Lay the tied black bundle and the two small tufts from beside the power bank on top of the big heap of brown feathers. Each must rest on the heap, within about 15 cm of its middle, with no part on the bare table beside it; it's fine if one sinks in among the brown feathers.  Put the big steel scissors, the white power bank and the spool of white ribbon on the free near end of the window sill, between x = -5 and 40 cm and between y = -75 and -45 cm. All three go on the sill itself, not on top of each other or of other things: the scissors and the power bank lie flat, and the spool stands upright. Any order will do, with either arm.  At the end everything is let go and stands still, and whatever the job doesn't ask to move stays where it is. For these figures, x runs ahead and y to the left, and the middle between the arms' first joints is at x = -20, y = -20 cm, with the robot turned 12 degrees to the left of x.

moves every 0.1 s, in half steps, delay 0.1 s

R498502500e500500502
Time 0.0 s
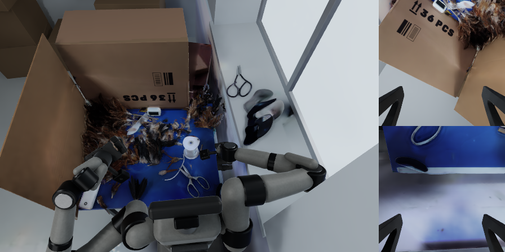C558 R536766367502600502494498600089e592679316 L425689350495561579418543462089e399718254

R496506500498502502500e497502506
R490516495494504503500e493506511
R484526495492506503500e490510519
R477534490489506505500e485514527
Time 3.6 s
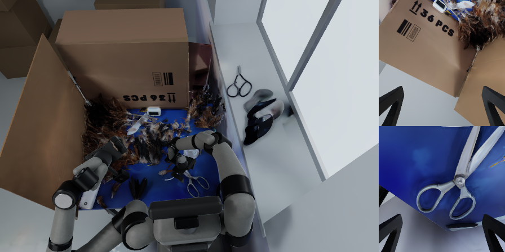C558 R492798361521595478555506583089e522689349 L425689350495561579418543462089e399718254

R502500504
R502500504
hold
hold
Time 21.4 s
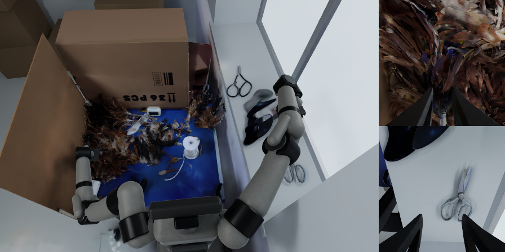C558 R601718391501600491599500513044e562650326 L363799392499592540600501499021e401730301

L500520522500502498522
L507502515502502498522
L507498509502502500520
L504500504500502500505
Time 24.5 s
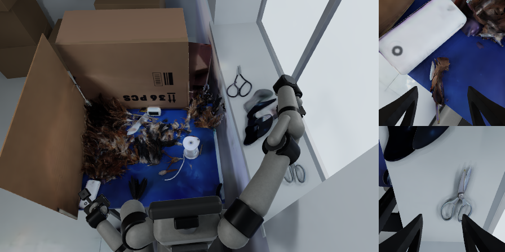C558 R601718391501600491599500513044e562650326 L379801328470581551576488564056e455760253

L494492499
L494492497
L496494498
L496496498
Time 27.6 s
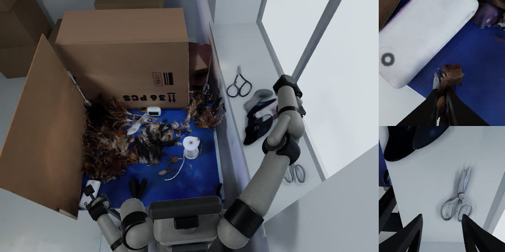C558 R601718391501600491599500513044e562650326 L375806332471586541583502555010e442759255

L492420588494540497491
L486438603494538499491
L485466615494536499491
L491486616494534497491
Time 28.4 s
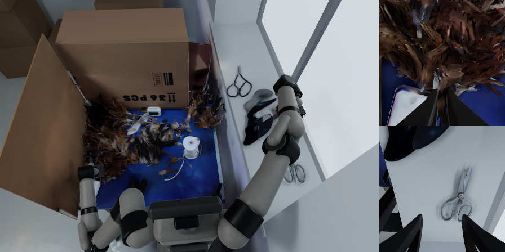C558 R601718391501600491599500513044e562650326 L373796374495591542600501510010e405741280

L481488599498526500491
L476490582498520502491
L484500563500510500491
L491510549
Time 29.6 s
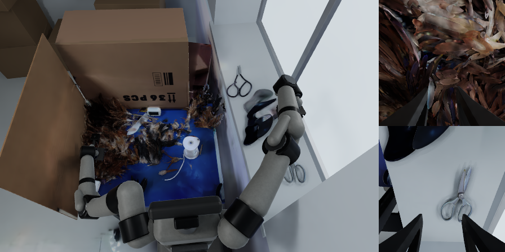C558 R601718391501600491599500513044e562650326 L368802395501592540600501496030e402729304

hold
hold
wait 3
L509456489
L520414478
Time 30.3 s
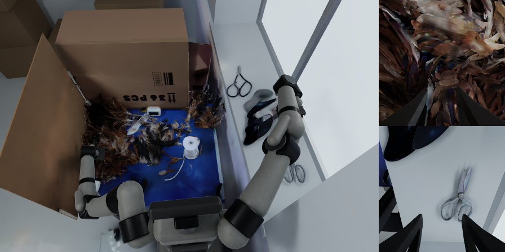C558 R601718391501600491599500513044e562650326 L371800396503591541600499495030e401729301

L539434443494504495512
L552478414491506491512
L576524393485508485516
L583538387484508482511
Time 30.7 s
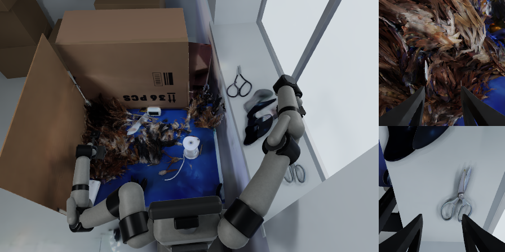C558 R601718391501600491599500513044e562650326 L381788385510591540599493490044e397730288

L580526393487508485515
L574514400491508487511
L582514401489508485515
L586518398488508483511
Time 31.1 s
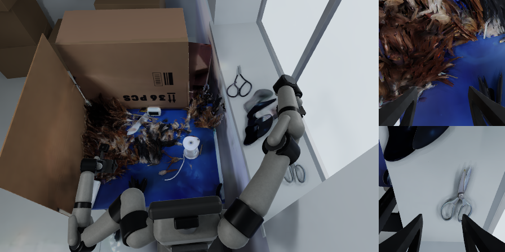C558 R601718391501600491599500513044e562650326 L396789367520591535598484485061e400736272

L586522400490508483515
L585522404490508483511
L579530409490508483510e518498431
L568532420492506483505e514490439
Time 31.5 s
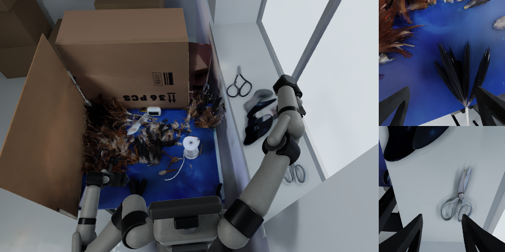C558 R601718391501600491599500513044e562650326 L415793348535589528593470480077e405738258

L550540432493506489500
L548544438493506489500
L532528463495504493500
L512510483
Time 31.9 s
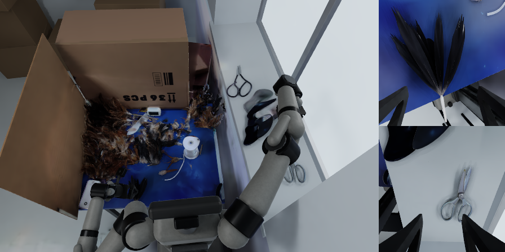C558 R601718391501600491599500513044e562650326 L422799338540588524591465479078e407737250

hold
hold
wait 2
L506524503501494514500
L514550505503490528500
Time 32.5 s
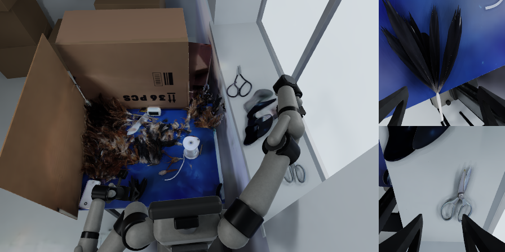C558 R601718391501600491599500513044e562650326 L422802339533591526594471480078e410740249

L518558502503488530500
L508552501501488528500
L498544502502490524500e510510503
L498538504502494518500e499502506
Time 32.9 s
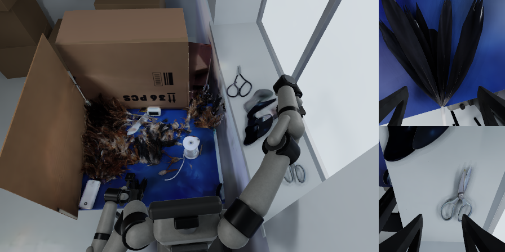C558 R601718391501600491599500513044e562650326 L425811339515594529598489486078e414744249

L494536499501496510500
L496536498
L494522497500498502460
L496512496498500502460
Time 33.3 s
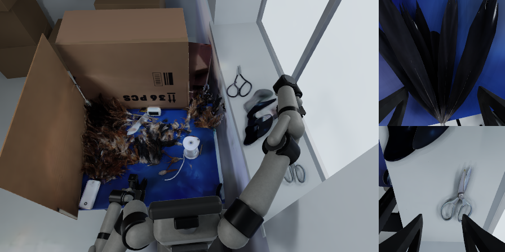C558 R601718391501600491599500513044e562650326 L425816339513595530599491487066e414745250

L496506498500500502460
L496506498500500502460
L496506498498500502460
L498506496498500502460
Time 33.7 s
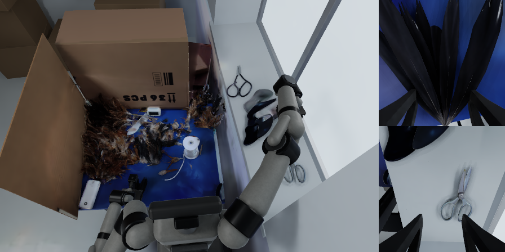C558 R601718391501600491599500513044e562650326 L425816339513595530599491487054e414745250

L498504496
L498502498
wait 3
L487460515
L475418530502502502490
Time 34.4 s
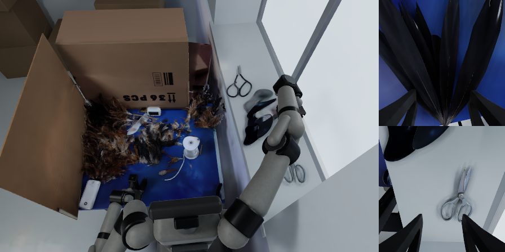C558 R601718391501600491599500513044e562650326 L423816338512596527599492487053e413744252

L462398561508504503490
L463408575508506499490
L452434582506506499490e439462573
L435450590506506503490e428446582
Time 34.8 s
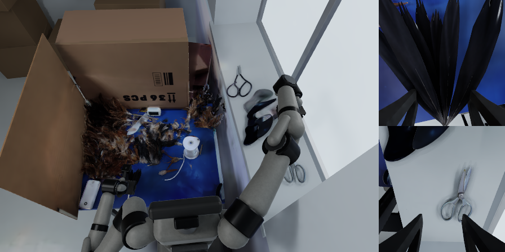C558 R601718391501600491599500513044e562650326 L415799351512595530598493484053e407741261

L427466598505504507490
L434474600506504503490
L434476602506506501490
L430474604508506503490e462430589
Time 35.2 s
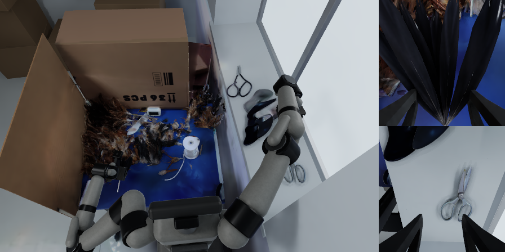C558 R601718391501600491599500513044e562650326 L399796371510594531598496481053e396729279

L428470606508504503490
L428468606508504503490
L432466608508504503490
L441466611510506501490
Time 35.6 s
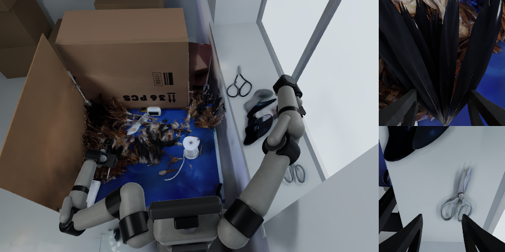C558 R601718391501600491599500513044e562650326 L384794386506594532598500480053e394720294

L457478598508506499490
L466488585508504497490
L484506565507504495490
L496518548505504494490
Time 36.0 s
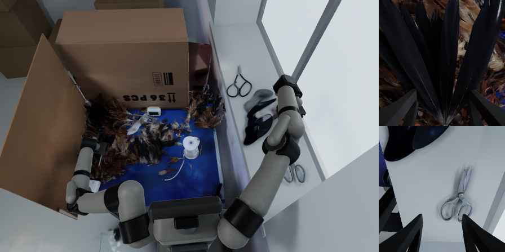C558 R601718391501600491599500513044e562650326 L373792401505593536598503478053e398717308

L503530536
L503534532
L510520523500502496534
L518502518503502494534
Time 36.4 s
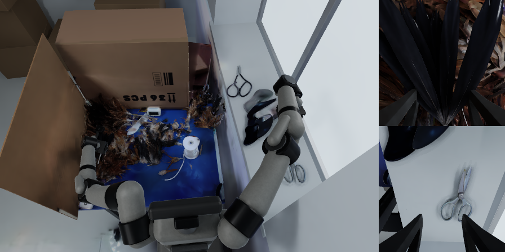C558 R601718391501600491599500513044e562650326 L371800404506594535598502478065e404718316

L513492513502502496530
L509492511502502496511
L509494509
L509496509
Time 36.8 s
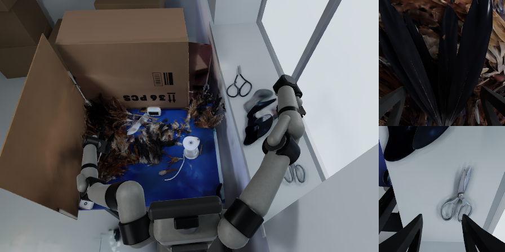C558 R601718391501600491599500513044e562650326 L372799405507593535597501477084e405718318

L507496507
L504496504
hold
hold
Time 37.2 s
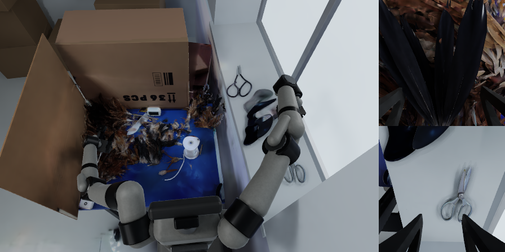C558 R601718391501600491599500513044e562650326 L373799406508593535597500477084e404717316

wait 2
L497458486502498500500
L497416470
L475438425507490509500
L460486386513480513500
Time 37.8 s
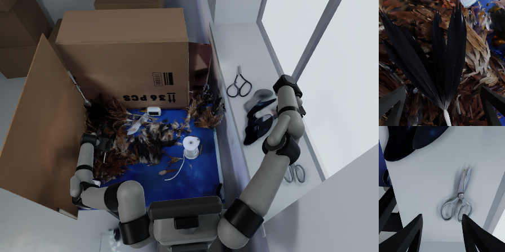C558 R601718391501600491599500513044e562650326 L375783405509590544598501478084e398717305

L470546347507476511500
L485570340501480506500e482544348
L498548397500490504500e499536403
L497536403504490504500
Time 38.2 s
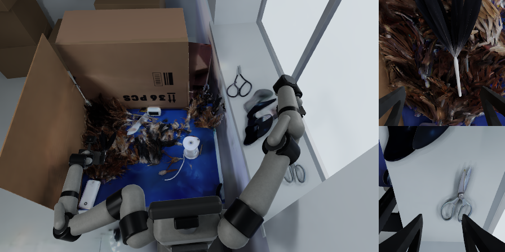C558 R601718391501600491599500513044e562650326 L369788380498586551600507493084e392722277

L494522393512484505500
L486538368511480507505
L499568355508480501505
L494568373508480501500
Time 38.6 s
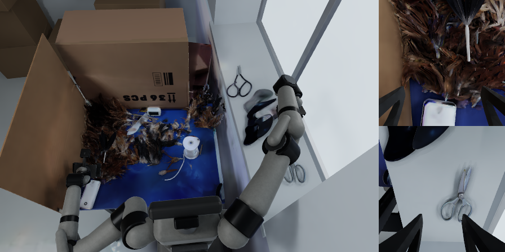C558 R601718391501600491599500513044e562650326 L367791362490580559599510503088e399729259

L481546402512482503500
L477538424514484505500e574544439
L475538427512484505500e577548451
L490530453508490499500
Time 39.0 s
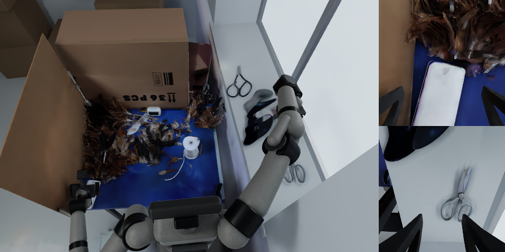C558 R601718391501600491599500513044e562650326 L361798346479573565598514516088e410737244

L502516482
L502504500
hold
L502504498
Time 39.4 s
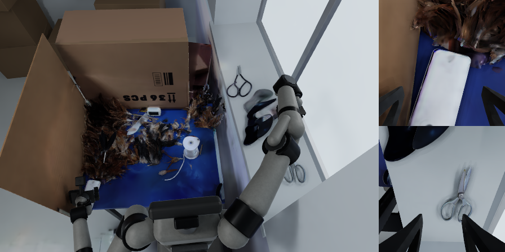C558 R601718391501600491599500513044e562650326 L362799343479573565598512518088e415740242

L502504498
L502504498
L502504498
L502504500
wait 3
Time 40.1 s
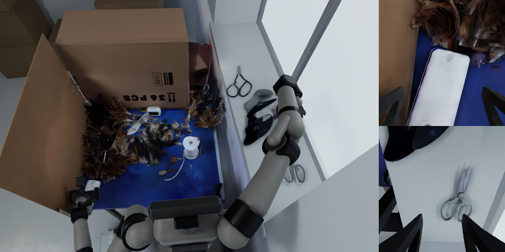C558 R601718391501600491599500513044e562650326 L362800343479573565598512518088e415740242

hold
L493522505498502502500
L487546511498506502500
L489548511498506500500
L489534511e506520525
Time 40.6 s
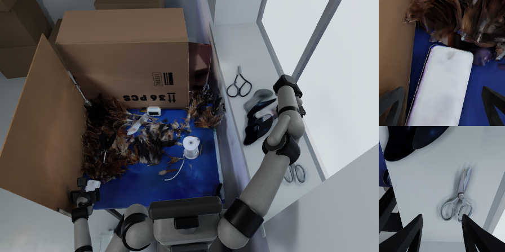C558 R601718391501600491599500513044e562650326 L360808344481574564598513514088e414741245

L495524512e514526521
L499522510
L502524504
L502528502
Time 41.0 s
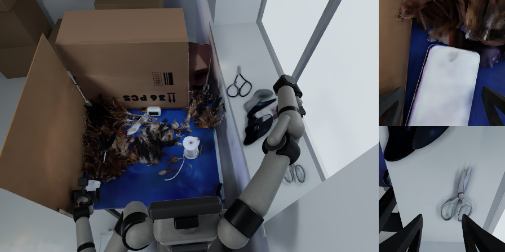C558 R601718391501600491599500513044e562650326 L360812346481574565598513513088e414743248

L508518501498516496500
L514508497497530494500e492494501
L512502497497524494500e498498500
L506502499500506498500
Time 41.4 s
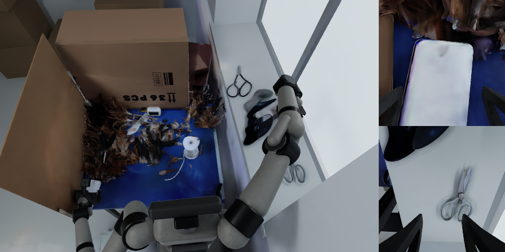C558 R601718391501600491599500513044e562650326 L362815346493575565599510499089e413742249

L500500498502498498460
L498500496500498500460
L500500498500498498460
L500502498500498498460
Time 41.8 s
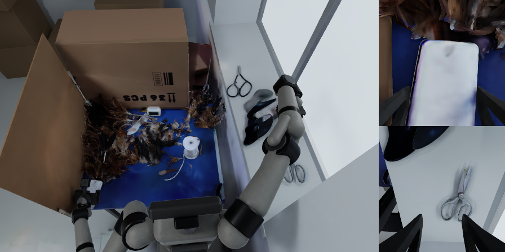C558 R601718391501600491599500513044e562650326 L362814346492575566599511499073e413743249

L500500498500500500460
L500500498500500500460
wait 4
L521458508
L540416520
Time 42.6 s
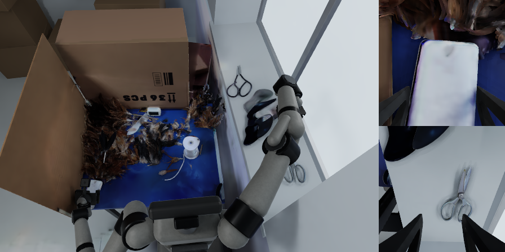C558 R601718391501600491599500513044e562650326 L363814345493576564600510500073e414743248

L563394556504510500490
L570394589506518501490e492504521
L578404610506524501490e477506548
L577410620506526501490
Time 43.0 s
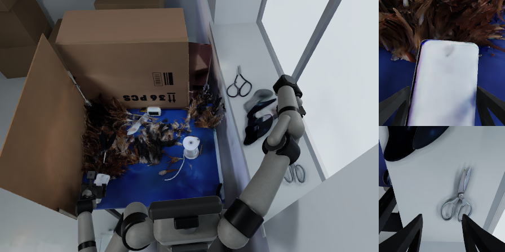C558 R601718391501600491599500513044e562650326 L378798356501577564600506492073e413742249

L581420620504526498490
L585420618504528498490
L589412619506528501490
L594412613506530501490
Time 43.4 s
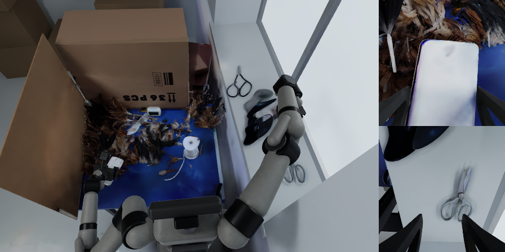C558 R601718391501600491599500513044e562650326 L397788375517577561596500474073e406740263

L597412601508528501490
L602414592508528501490
L613418577508528501490
L620418567508530503490
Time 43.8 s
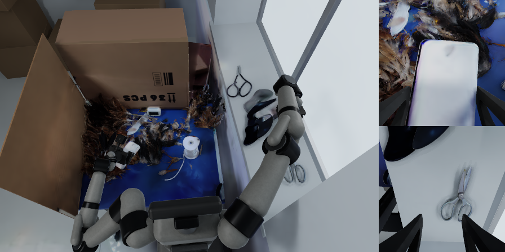C558 R601718391501600491599500513044e562650326 L420777390532576556589496455073e400736280

L623422558508528505490
L624422552510528505490
L629426540510526505490
L632430532510526505490
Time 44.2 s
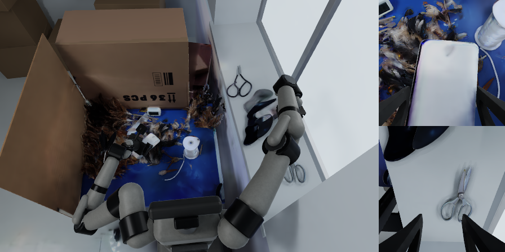C558 R601718391501600491599500513044e562650326 L446768397543576549578496438073e401732295

L636432523510526503490e525480579
L637434519510524501490
L631442512510522503490
L634446506510524503490
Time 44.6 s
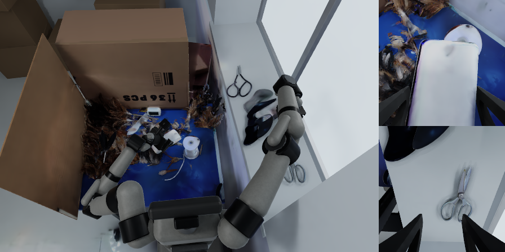C558 R601718391501600491599500513044e562650326 L475760397551575541565497424073e408731309

L637450495508526503490
L637450491508526501490
L636452483508526501490
L635458476508526501490e561476562
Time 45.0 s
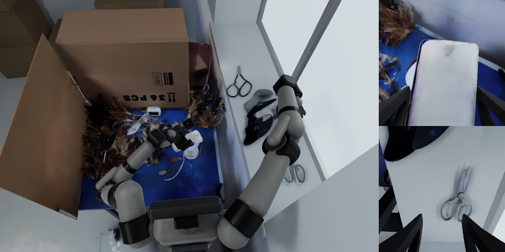C558 R601718391501600491599500513044e562650326 L506754391559576529547497412073e420729323

L634462464510528501490e561472558
L635462456510530499490
L634464446510532499490
L634468442512534499490
